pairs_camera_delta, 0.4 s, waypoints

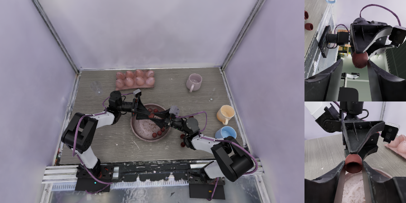R 7 79 855, -92 -39 2, 35 -81 47, 30. L -23 71 875, 100 10 -1, 4 -54 -84, 46. Camera 1002, 0 -50 -86

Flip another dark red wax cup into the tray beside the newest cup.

R: position x=+0 y=+0 z=+1 rotation rx=-0.2 ry=+0.1 rz=+0.0 grip=-7 | L: position x=+9 y=+1 z=-10 rotation rx=+2.8 ry=+0.7 rz=-0.5 grip=-1
